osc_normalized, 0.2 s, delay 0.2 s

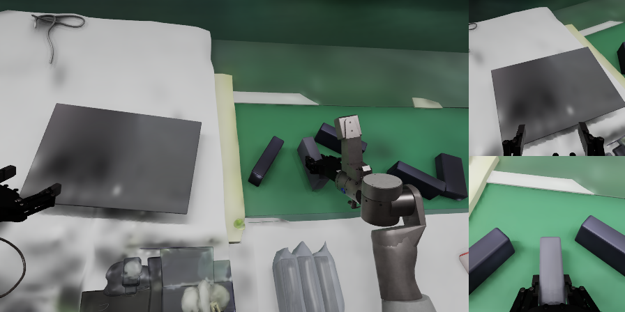R 526 -136 26, 73 9 -68, 14 -99 1, 32. L 369 436 236, 75 -33 -57, -41 -91 -1, 70. Camera 149 197 682, 50 -15 -85, -8 -99 13

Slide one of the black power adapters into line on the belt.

[0.034, 0.015, -0.038, -0.009, 0.003, -0.103, 1.00, 0.000, 0.000, 0.000, 0.000, 0.000, 0.000, -1.00]
